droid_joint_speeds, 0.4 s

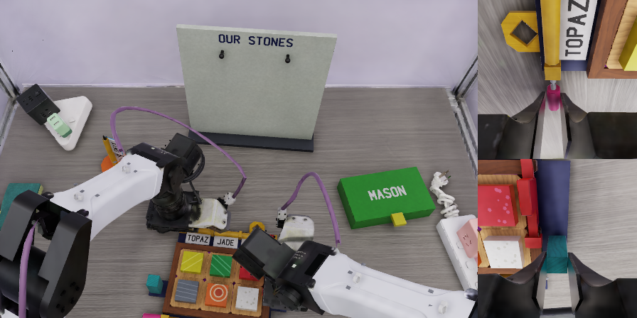R joints 50 95 57 -40 19 56, 212 -84 48, 37 -4 -93, -12 -99 0, 22. L joints -26 123 88 -54 5 71, 364 148 19, -1 -10 -100, -99 12 0, 14. Camera -11 2 861, 54 -1 -84, -1 -100 1

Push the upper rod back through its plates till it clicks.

[0.00, 0.00, 0.00, 0.00, 0.00, 0.00, 1.00, -0.18, 0.11, 0.19, -0.07, 0.00, -0.18, 1.00]
